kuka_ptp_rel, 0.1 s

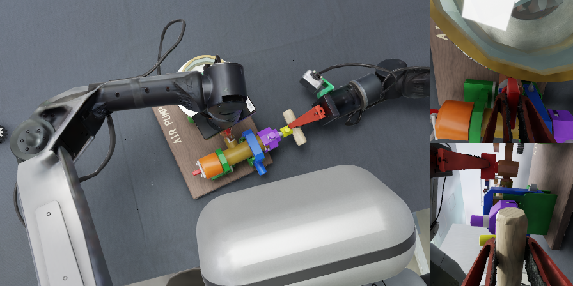R joints -2 133 -94 81 -57 -43, 320 -139 81, -17 98 -1, 7 0 -100, 20. L joints -29 171 -72 14 91 -114, 354 4 121, 0 -1 -100, 25 -97 1, 7. Camera 166 75 1037, 17 -5 -98, -26 -96 0

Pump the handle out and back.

R: PTP_REL {A1 -0.02, A2 0.04, A3 0.10, A4 -0.01, A5 0.16, A6 0.01}
R: GRIP(0.0)
L: GRIP(0.0)
